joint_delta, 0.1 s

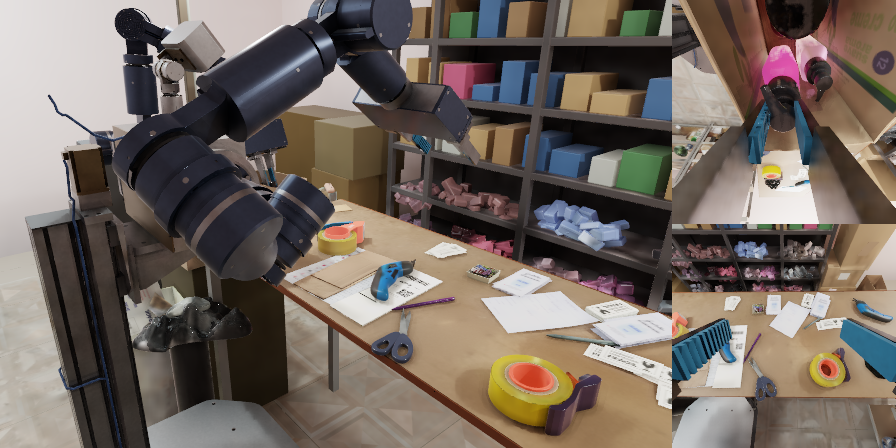R joints 131 51 83 104 -41 63 3, 262 -494 415, 79 1 -61, 1 -100 0, 92. L joints -88 92 64 -113 -19 -54 66, 278 100 229, 7 -32 -94, 99 15 3, 20. Camera -358 -980 579, 58 73 -35, 78 -62 0

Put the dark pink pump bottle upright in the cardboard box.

L528528490487491540504480
